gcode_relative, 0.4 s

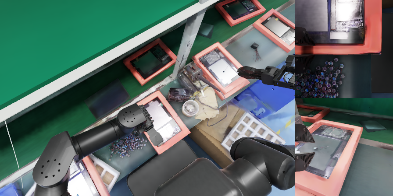R 267 -667 109, 74 18 -65, -61 -25 -76, 20. L 311 -26 43, 0 0 -100, 0 100 0, 19. Camera 207 20 924, 26 -18 -95, -56 -83 0

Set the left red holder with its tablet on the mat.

T1 G91 G1 X0.0 Y0.0 Z0.0 A0.0 B0.0 C0.0 S19.7
T2 G91 G1 X-0.3 Y-0.5 Z-9.0 A0.1 B0.0 C0.1 S0.0
